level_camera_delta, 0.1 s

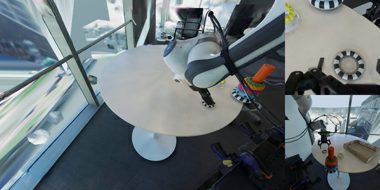R 339 418 388, 71 70 -2, -3 0 -100, 88. Camera 461, 0 72 69, 100 -1 0

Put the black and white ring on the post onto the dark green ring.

R505514497500500500499
